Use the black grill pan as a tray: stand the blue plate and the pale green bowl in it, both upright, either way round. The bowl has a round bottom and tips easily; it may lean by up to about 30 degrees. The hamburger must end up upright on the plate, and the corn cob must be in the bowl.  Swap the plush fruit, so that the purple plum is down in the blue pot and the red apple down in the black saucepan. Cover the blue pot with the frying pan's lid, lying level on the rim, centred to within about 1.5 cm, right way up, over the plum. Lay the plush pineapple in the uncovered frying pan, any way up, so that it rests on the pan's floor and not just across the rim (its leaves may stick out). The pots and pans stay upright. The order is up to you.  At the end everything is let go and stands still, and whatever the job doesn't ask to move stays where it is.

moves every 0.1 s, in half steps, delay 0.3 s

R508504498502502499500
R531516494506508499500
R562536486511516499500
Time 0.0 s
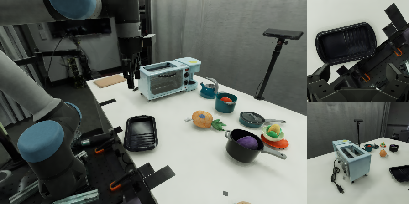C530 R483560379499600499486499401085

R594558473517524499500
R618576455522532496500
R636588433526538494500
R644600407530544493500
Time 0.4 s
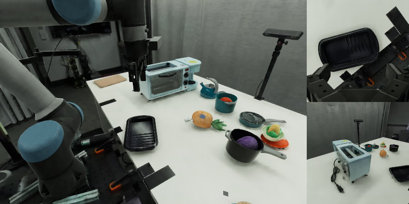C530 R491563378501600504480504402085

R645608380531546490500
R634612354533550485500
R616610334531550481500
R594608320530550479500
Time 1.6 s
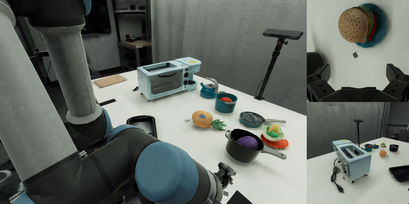C530 R541611302552579531432561459085

R491512482501506497500
R496506500
R497506504
R496504502
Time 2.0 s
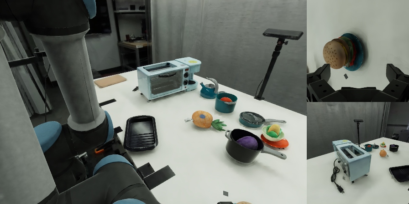C530 R539616288562573527433568470085

R497504504
R496502502
hold
hold
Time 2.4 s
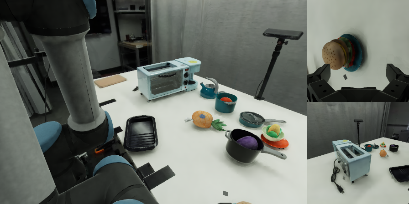C530 R539617288562573527433568470085

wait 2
R506508504500500500485
R509516505500500500485
R509516505502500499485
R508514503500500500483
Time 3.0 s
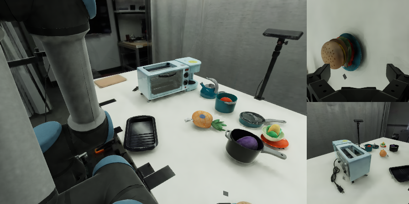C530 R538617288562573527433568470085

R509514505500500500485
R511516504500500500485
R510516502500500500482
R510514502500500500485
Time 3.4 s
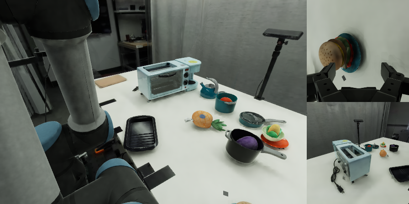C530 R540620289562573528433568470064

R510512502500500500486
R508510503
R508510503500500500485
R508510503500500500485
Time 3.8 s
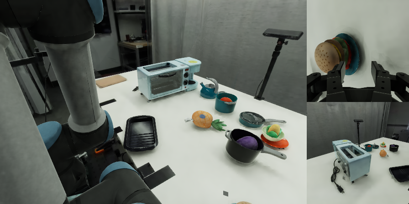C530 R541622290562573527433568471040

R508508503500500500485
R507508501
R507506501
R506506499
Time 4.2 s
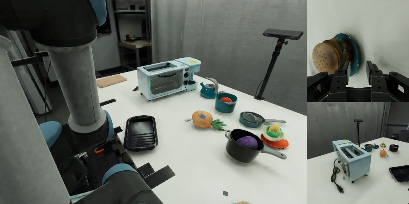C530 R542624290562573528433568471026

R506504499
R506504499500500500485
R507504501500500500485
R504504500500500500485
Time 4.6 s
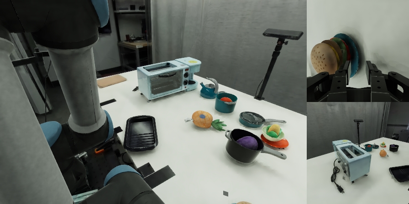C530 R543625291562573528433568471025

R504506500
R504506500
R507506501
R506504499
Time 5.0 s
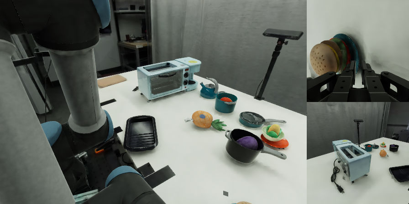C530 R544626291562573528433568471010

R506504499
R504504500
R504504500
R504504500
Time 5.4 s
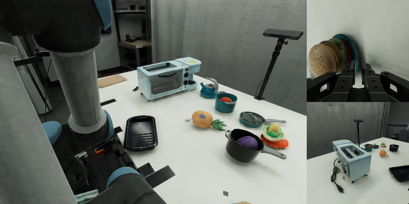C530 R544627291562573528433568471010

R504502500
hold
hold
hold
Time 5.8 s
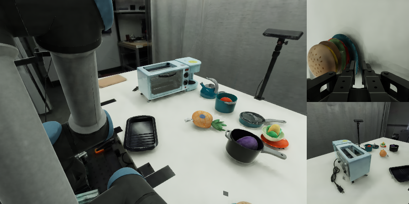C530 R545627291562573528433568471010

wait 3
R502502499
R502504499
R503504501
R503504501
R504504503
R503504501
